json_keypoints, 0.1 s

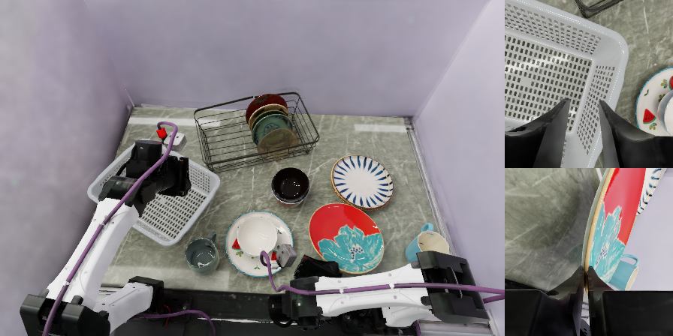R 110 -166 112, 77 -22 -59, 51 -33 79, 5. L 292 245 191, 67 -21 -71, -19 -97 11, 36. Camera -122 24 903, 55 3 -83, 5 -100 -1
{"right": {"points": [16.7, -139.7, 183.2, 103.2, -162.1, 102.2, 116.0, -170.4, 122.1]}, "left": {"points": [211.3, 271.1, 275.7, 286.8, 218.3, 194.0, 297.6, 272.6, 187.8]}}

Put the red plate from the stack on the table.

{"right": {"points": [12.1, -146.1, 142.5, 106.4, -175.3, 73.5, 115.5, -179.8, 90.8]}, "left": {"points": [211.2, 271.0, 275.7, 286.8, 218.4, 194.0, 297.5, 272.5, 187.9]}}
